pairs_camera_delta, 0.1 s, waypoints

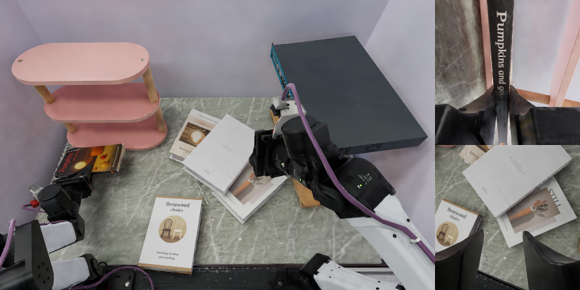R 105 27 609, -35 -30 89, 94 -16 31, 45. L -428 83 849, -26 -59 76, -4 -78 -62, 13. Camera 844, -1 -57 -82

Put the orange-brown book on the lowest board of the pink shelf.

R: position x=+0 y=+0 z=-1 rotation rx=+0.0 ry=-0.2 rz=-0.4 grip=+1 | L: position x=+7 y=-11 z=-8 rotation rx=+2.6 ry=+0.9 rz=+2.7 grip=-13
